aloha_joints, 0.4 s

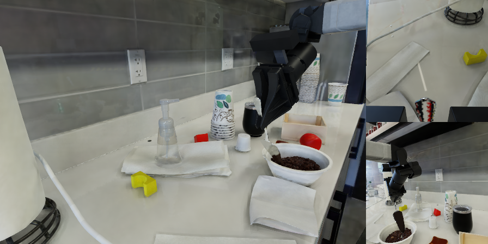R joints 4 97 94 -76 -56 -75, 320 139 156, 5 83 -55, 100 -7 -3, 9. Camera 67 541 310, 76 -57 -31, -61 -79 -4
[0.067, 1.699, 1.633, -1.321, -0.980, -1.316, 0.12]

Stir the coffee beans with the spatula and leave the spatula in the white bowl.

[0.065, 1.696, 1.635, -1.435, -0.910, -1.253, 0.00]
